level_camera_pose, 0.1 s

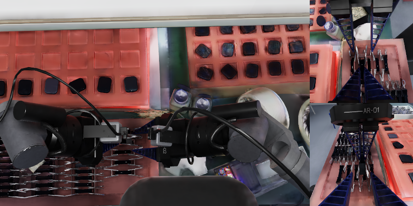R -47 963 100, -89 46 -3, -3 1 100, 39. L -94 964 101, 60 80 2, 2 1 -100, 9. Camera 1062, 0 98 20, 100 0 0
R488741275411546497497501600039 L476741275560580502502501400009

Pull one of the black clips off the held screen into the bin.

R488741275411546498498501600033 L476741275560580502502501400000
